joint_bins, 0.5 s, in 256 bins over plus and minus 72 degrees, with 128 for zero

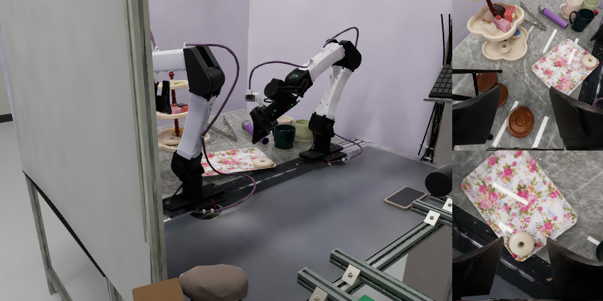R joints 85 67 40 -29 35 45, 97 -43 120, 62 42 -66, 52 -85 -5, 80. L joints 26 73 65 -77 70 84, 250 270 247, 44 -83 -34, -88 -47 0, 85. Camera -881 879 583, 73 -58 -36, -62 -78 0

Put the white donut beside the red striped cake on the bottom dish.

147 136 130 119 129 145 237 128 128 128 128 128 128 252
